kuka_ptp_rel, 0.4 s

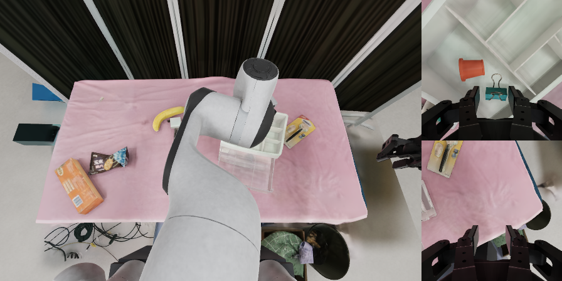R joints 0 -23 -32 -131 -12 111 -42, 364 -513 350, 0 0 -100, -47 -88 -1, 35. L joints 91 -30 -121 -107 -29 120 -5, 494 -125 220, 0 1 -100, -85 -53 0, 38. Camera 229 -31 839, 36 0 -93, 0 -100 0

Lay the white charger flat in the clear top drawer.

R: GRIP(35.5)
L: PTP_REL {A1 -2.23, A2 2.69, A3 3.41, A4 1.45, A5 2.66, A6 -3.67, A7 -1.93}
L: GRIP(41.2)
